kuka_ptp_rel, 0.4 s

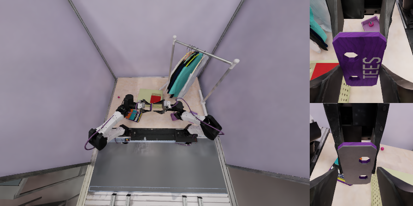R joints 42 69 26 57 -47 -7, 173 12 255, 0 99 17, 96 -5 26, 60. L joints -29 55 39 -5 58 34, 180 53 234, 1 -98 -19, -96 4 -26, 54. Camera -164 -15 962, 47 3 -88, 1 -100 -3

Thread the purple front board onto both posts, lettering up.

R: PTP_REL {A1 2.96, A2 -20.89, A3 -3.04, A4 -24.70, A5 12.90, A6 3.15}
R: GRIP(24.3)
L: PTP_REL {A1 5.64, A2 -2.68, A3 1.72, A4 -17.57, A5 1.19, A6 2.24}
L: GRIP(40.0)
